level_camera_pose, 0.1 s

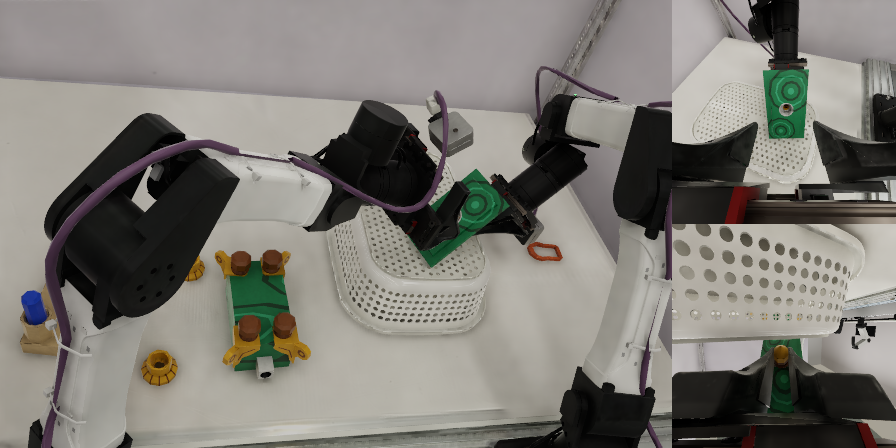R 316 614 626, -65 69 -33, 45 0 -89, 22. L 246 550 594, 85 29 43, 46 -2 -89, 90. Camera 731, 14 71 69, 98 -19 0
R579653407435569467545500411022 L562638399585529543546498411090

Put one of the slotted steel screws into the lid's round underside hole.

R579653407435569467545500411000 L541646395574554539551491414081
